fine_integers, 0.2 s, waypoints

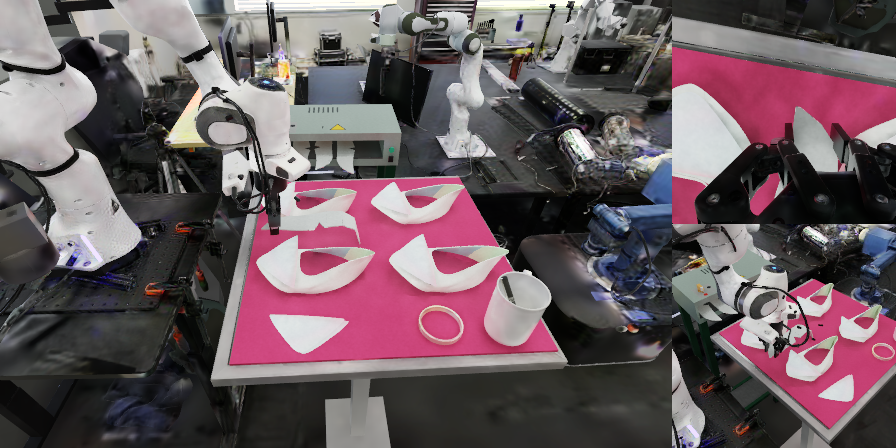R 398 29 61, -7 0 -100, -18 98 1, 42. Camera 531 -680 632, 2 78 -63, 100 -4 0
39833,2935,6113,2751,-30559,-122,4160

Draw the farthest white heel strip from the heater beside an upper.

38896,2643,4231,2865,-30789,79,189
